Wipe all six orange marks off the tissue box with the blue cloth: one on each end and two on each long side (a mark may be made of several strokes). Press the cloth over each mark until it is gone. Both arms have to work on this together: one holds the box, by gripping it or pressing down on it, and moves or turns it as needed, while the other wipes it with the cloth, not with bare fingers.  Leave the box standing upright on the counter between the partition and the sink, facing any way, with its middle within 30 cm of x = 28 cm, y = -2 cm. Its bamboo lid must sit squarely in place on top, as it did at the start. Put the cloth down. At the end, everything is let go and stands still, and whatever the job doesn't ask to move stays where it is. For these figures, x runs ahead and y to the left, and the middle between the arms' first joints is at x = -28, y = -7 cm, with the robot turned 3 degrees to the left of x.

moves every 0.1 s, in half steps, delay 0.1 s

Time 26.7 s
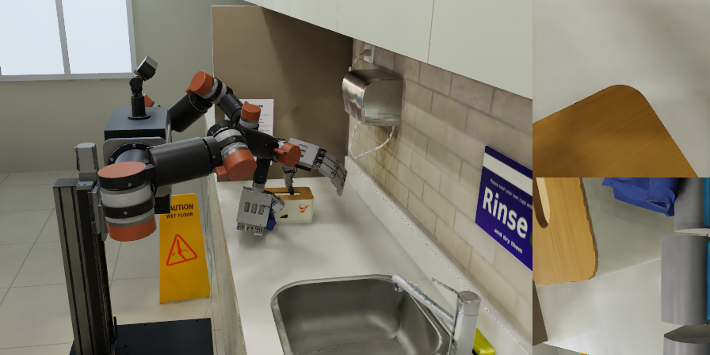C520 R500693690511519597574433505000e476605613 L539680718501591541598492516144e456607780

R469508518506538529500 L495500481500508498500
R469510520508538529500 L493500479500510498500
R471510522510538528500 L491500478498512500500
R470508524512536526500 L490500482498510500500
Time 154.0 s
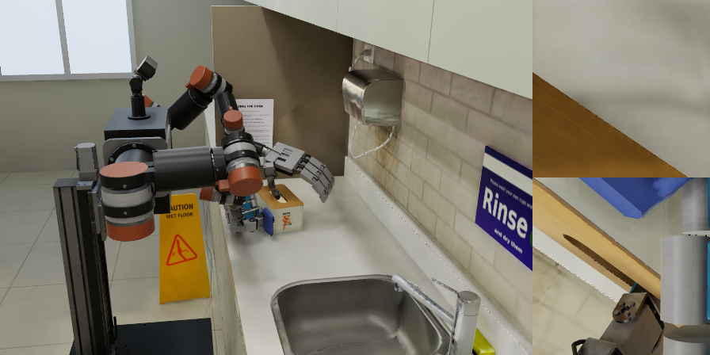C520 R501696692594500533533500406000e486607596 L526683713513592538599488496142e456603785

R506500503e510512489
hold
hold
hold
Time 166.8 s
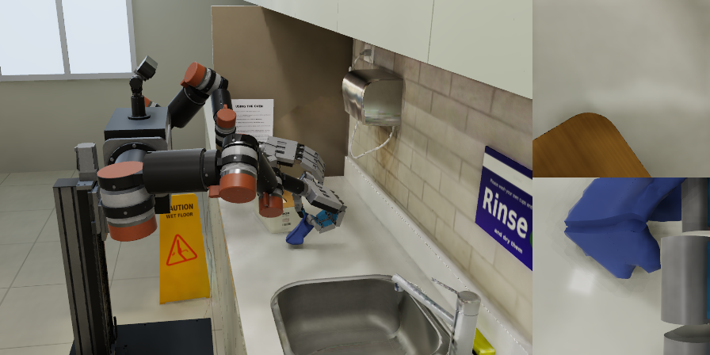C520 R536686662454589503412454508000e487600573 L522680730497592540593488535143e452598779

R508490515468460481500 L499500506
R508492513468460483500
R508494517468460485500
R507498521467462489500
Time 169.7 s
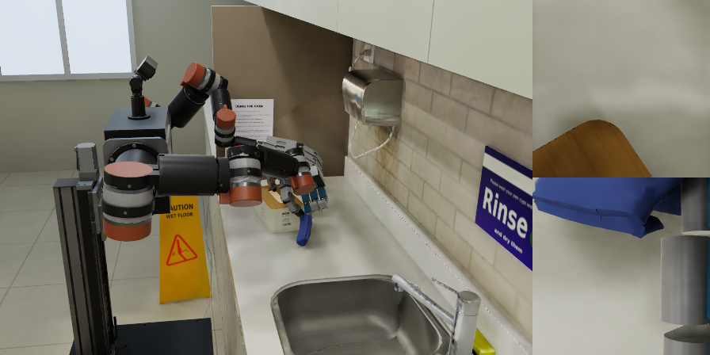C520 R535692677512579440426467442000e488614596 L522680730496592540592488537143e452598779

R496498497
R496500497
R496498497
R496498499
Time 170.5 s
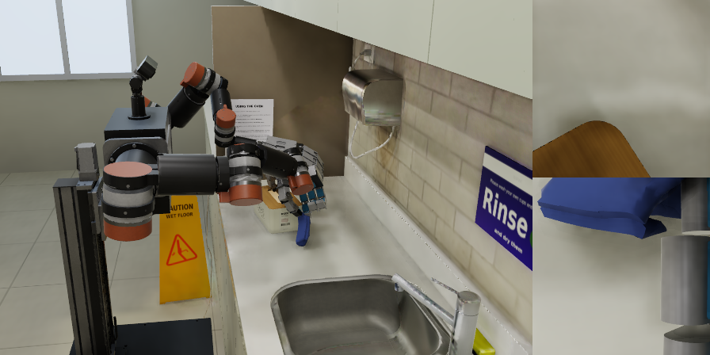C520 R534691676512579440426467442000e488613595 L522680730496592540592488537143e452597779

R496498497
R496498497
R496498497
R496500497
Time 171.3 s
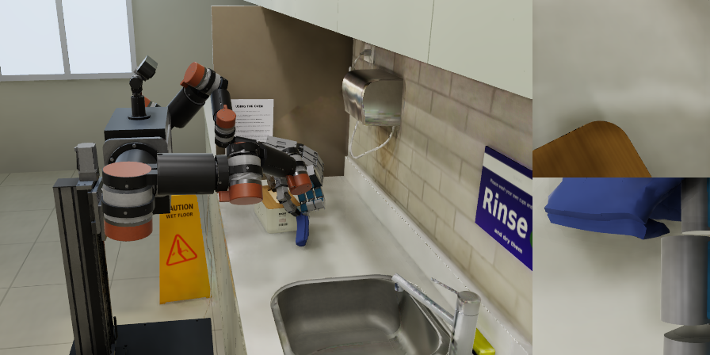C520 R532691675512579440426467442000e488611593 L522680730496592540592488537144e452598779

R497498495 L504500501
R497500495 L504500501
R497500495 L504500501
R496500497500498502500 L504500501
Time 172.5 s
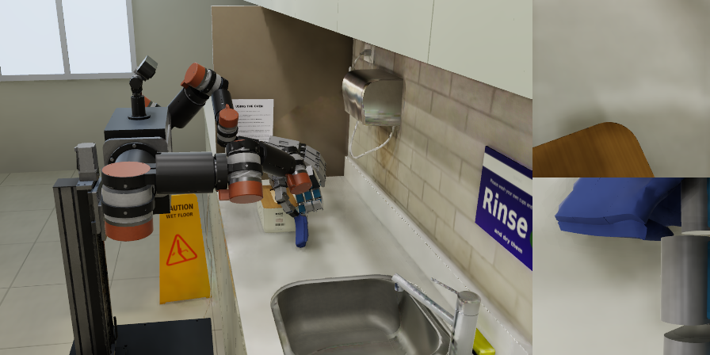C520 R531691673512578439427465442000e488610591 L524680730496592540592488537144e453598779

R496500497 L504502499
R497500495 L504500499
R497500495
R497498495 L504500501
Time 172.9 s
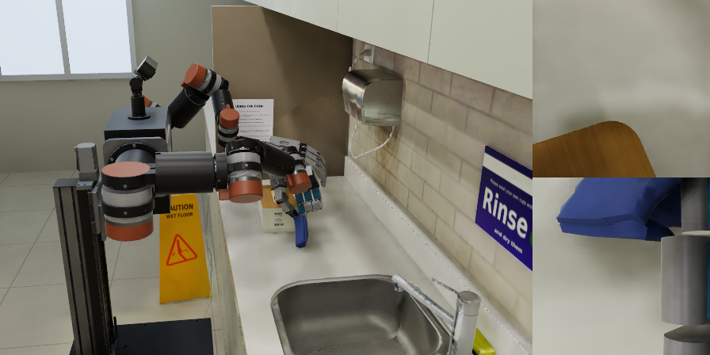C520 R530691672512578439427465442000e488609591 L525680730496592540592488537144e453599779

R497498495
R496500497 L504502501
R496500497498498502500 L504502499
R497500495 L504500499
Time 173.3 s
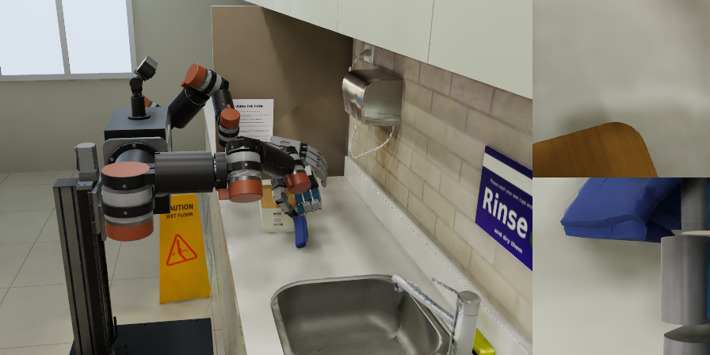C520 R529690671512578439427465441000e488609590 L526680730496592540592488537144e453599779

R496500497
R497498495 L502500500500502500500
R497498495 L504500501
R497500495 L504500501
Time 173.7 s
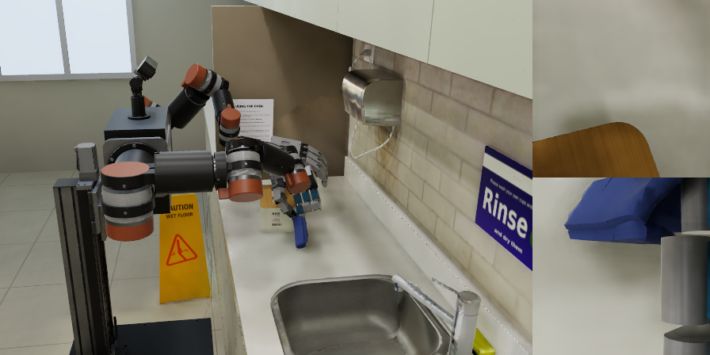C520 R529690671512578438428464441000e488608590 L526680730497592540592488536144e453599779

R496500497 L504500499
hold
R498500498
R497500495 L502500500
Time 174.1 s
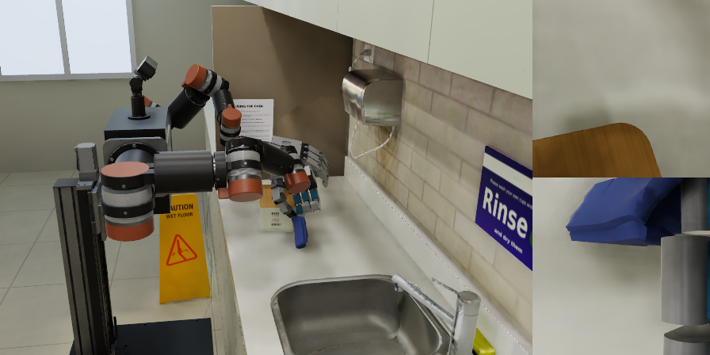C520 R528690670512578438428464441000e488607589 L527680730497592540592488536144e453599779

R497500495 L502500498
R496498497498500502500 L504500499
R496498497
R496500497 L502500498
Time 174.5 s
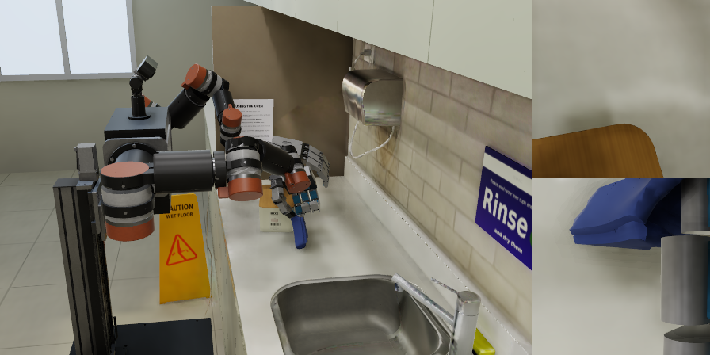C520 R527690669511577437428463442000e488607589 L527680730497592540592488536144e453599779

R497500495 L502500498500502500500
R497500495 L502500498e505506509
R497500495 L504500499
R494498497
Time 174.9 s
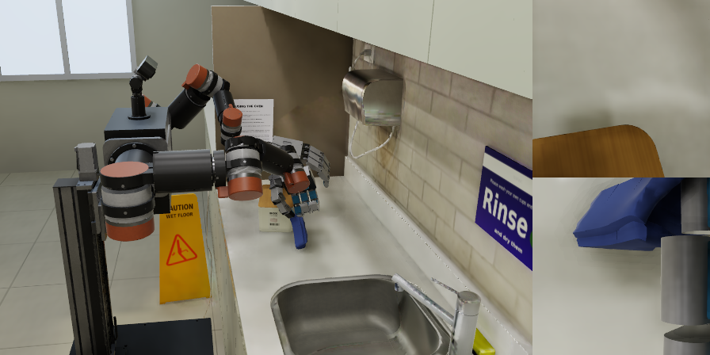C520 R527690669511577437428463442000e488606588 L528680729497592540593488535144e454600780

R494498497500498502500
R497500495 L502500498
R497500495
R496500497 L502500498500502500500
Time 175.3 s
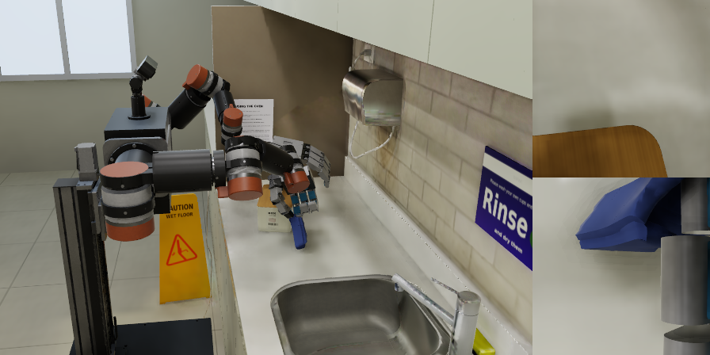C520 R526690668511577437429462441000e488606587 L528680729497592540593488535144e454600780

hold
R496500497 L502500498
R494500497498500500500 L504500499
R496500497
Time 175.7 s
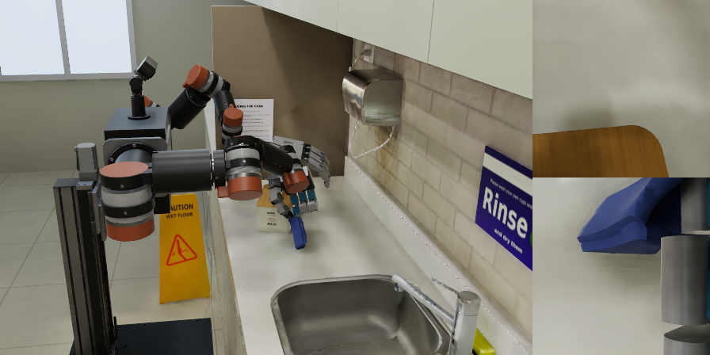C520 R525690667511577437428462441000e488605587 L528680729497592540593488535144e454601780

R496498497 L502500498
R495498495
R495500495 L502500498
R496500497498500502500 L504500499
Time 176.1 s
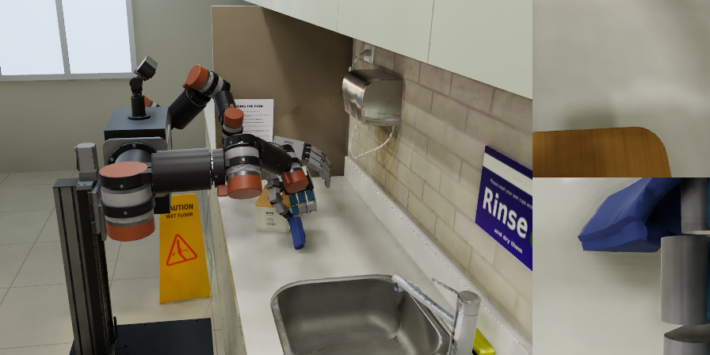C520 R524689667511577437429462441000e487605587 L529680729497592540593488535144e454601780

R496500497 L502500498500502500500
R496500497 L502500498
R494500497 L504500499
R494500497 L502500498
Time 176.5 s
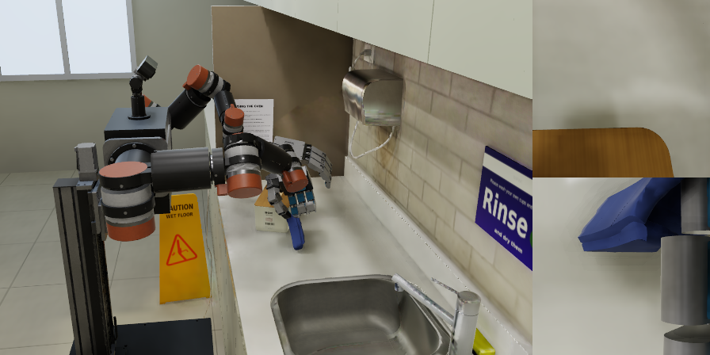C520 R524689666510576436429461442000e487604587 L529680728498592540593488534144e454601780

R496500497 L503500496
R496500497500498502500 L503498496
R495500495 L502500498
R496500497
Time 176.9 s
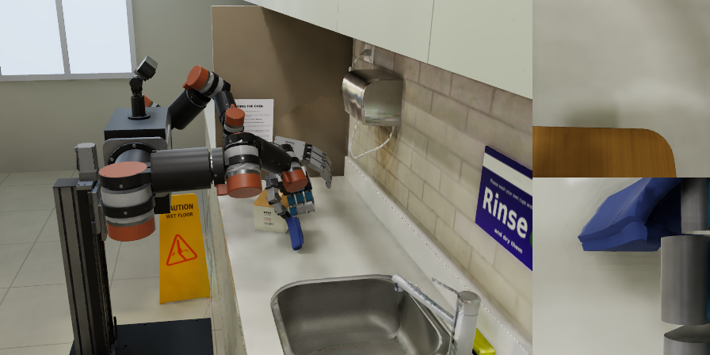C520 R523689666510576436430460441000e487604586 L530680728498592540593488534144e454601780

R498500498
R496500497 L502500498500502500500
R494500497 L503500496
R494500497 L502500498
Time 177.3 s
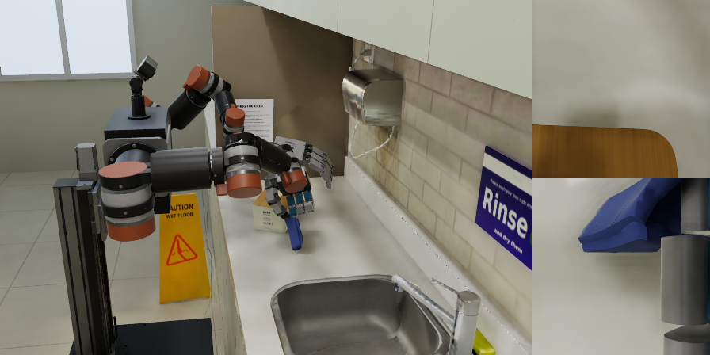C520 R522689665510576436430460441000e487603585 L530680728498592540594488533144e454601780

R496500497 L502500498
R496500497498500500500 L502500498
R494500497 L502500498
R494500499 L502500498
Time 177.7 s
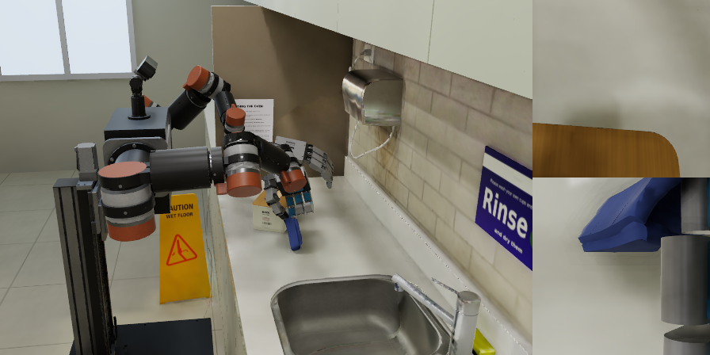C520 R521689665510576435430460442000e487603585 L530680727498592540594488533144e454602780

R494500499 L503500496
R494500497500500502500 L503500496500502500500
R494500497
R496500497 L502500498
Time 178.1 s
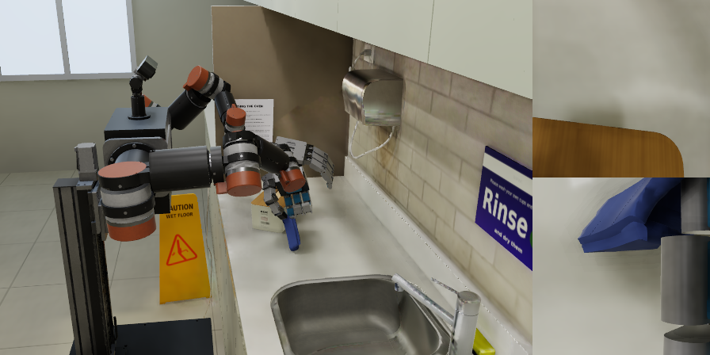C520 R520689664510576435430459442000e487602585 L531680727498592540594488532144e454602780

R496500497 L502500498
R494500497 L502500498
R496500497
R496500497498500502500 L502500498
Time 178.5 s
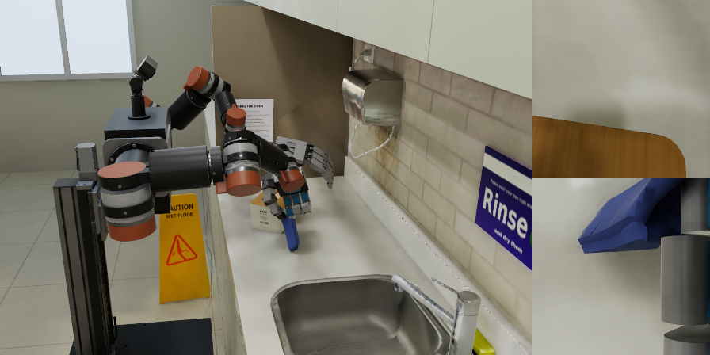C520 R520689664510576435430459442000e487602585 L531680727498592540594488532144e454602780

R496500499 L502500498500502500500
R496500499 L502500498
R494500497 L502498498
R494500497 L503500496
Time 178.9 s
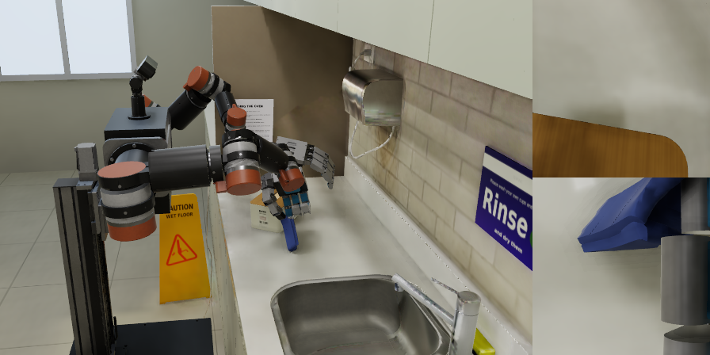C520 R519689664509575435430458442000e486601585 L531680726499592540594488532144e454602780

R494500499 L503500496
R494500499
R494500497 L502500498500502500500
R494500497498502500500 L503500496
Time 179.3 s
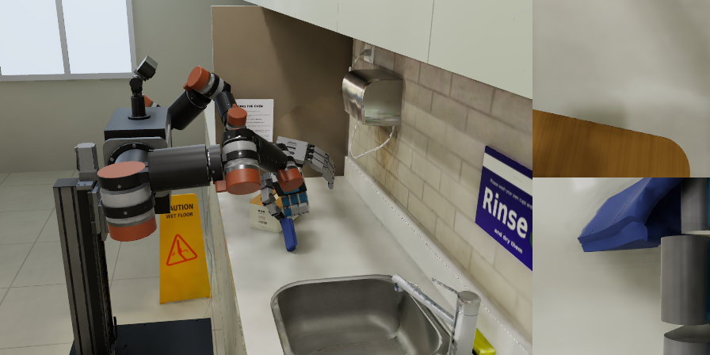C520 R518689663509575435430458442000e486601585 L532680726499592540594488531144e455602780

R494500499
R496500499 L502500498
R494500497 L503500496
R494500497 L503500496500502500500
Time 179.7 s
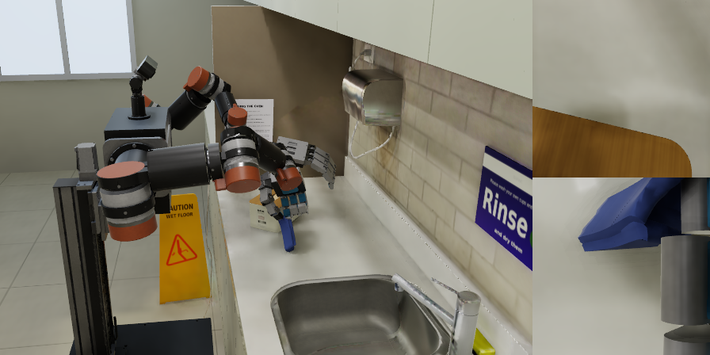C520 R517689663509575434430458443000e485600585 L532679725499592540594487531144e455602780

R494500499500500502500
hold
R496500499
R496500497 L502500498500502500500
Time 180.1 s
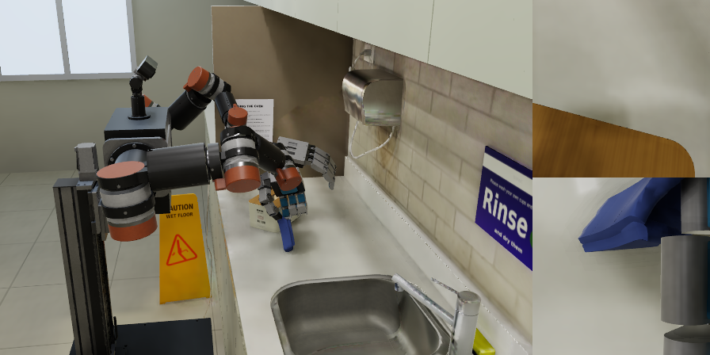C520 R516689663508575434430457443000e485599585 L532680725499592540594488530144e455602780

R494500497 L503500496
R494500499
R494500499 L500500498500502500500
R494500499500502502500 L503500496
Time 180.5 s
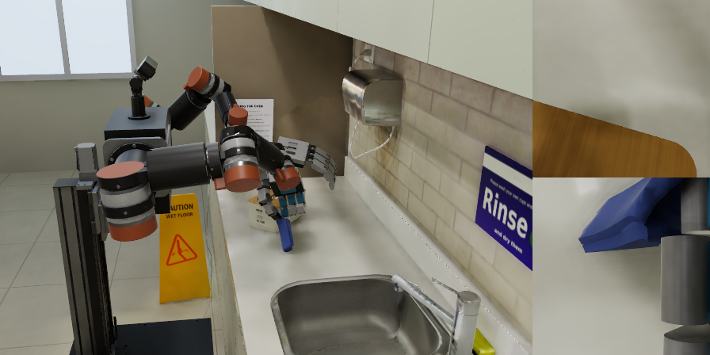C520 R515689663508575434430457443000e485599584 L532680725500592540595488529144e455603780

R494500499
R496500497 L500500498500502500500
R494500497 L500500498
R494500499 L503500496
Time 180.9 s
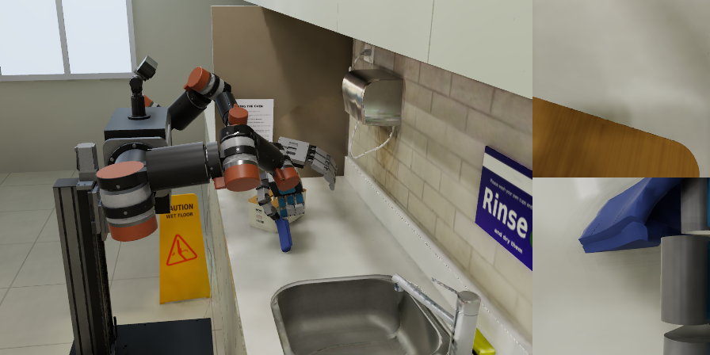C520 R514689662507575434430456444000e485598584 L533679724500592540595488528144e455603780

R494500499 L503500496500502500500
R494500499
R496500499 L502500498
R496500499 L502500498500502500500
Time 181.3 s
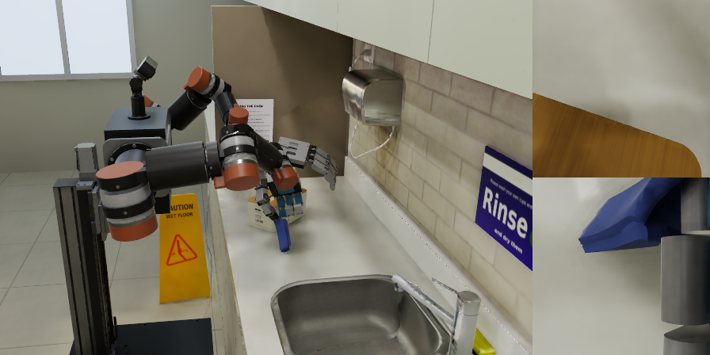C520 R513689662507575434430456444000e485598584 L533679724501592540595488527144e455603780

R494500497 L500500498
R494500497 L501500496
R494500499 L503500496500502500500
R494500499500502500500 L503500496
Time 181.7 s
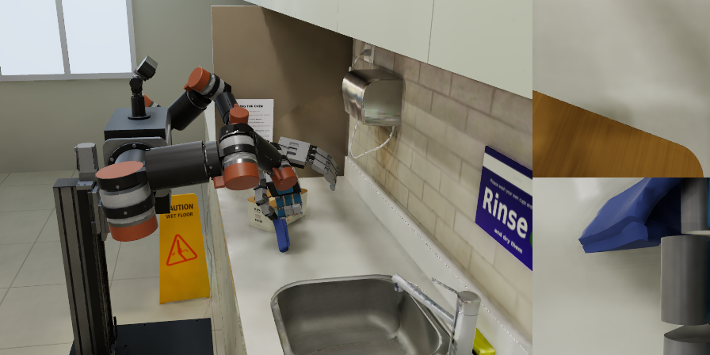C520 R512689662507575434430456444000e484597584 L533680723501592540596488526144e455603780

R494500499 L503500496500504500500
R494500499
R496500499
hold
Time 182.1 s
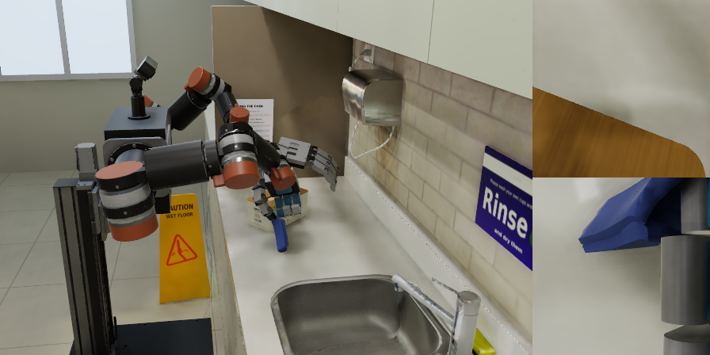C520 R511689662506575434429456444000e484597584 L534680723502592540596488525144e455603780

hold
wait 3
R488500500500502502500 L501498496
R478500501 L503498492500504500500
R468500499500504500500 L504500488
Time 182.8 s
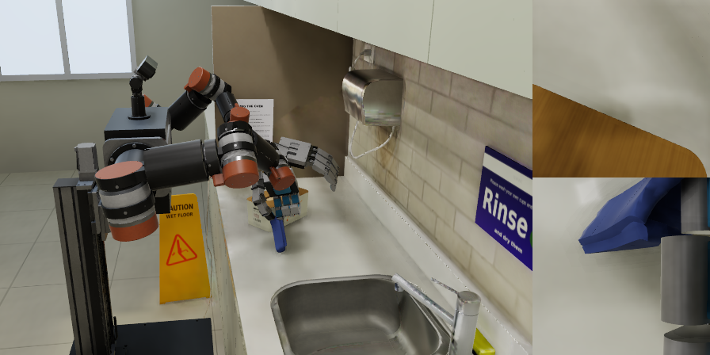C520 R509689662505575434429456445000e483595584 L534679722502592540596488523144e455603780

R458500500500506500500 L504500486500506500500
R455500502500506500500 L503502482500508500500
R457500506500506500500 L504500484500506500500
R458500508500506502500 L502500484500506500500
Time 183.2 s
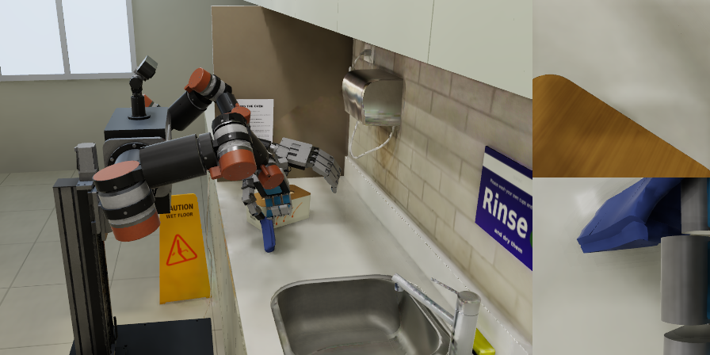C520 R499689663501575434426456449000e480590586 L535679719504592540597487519144e455604780

R458500510500506502500 L500500486500506500500
R457500516500504500500 L500500486500506500500
R459500518500504500500 L500500484500506500500
R461500521500506500500 L498502484500506500500
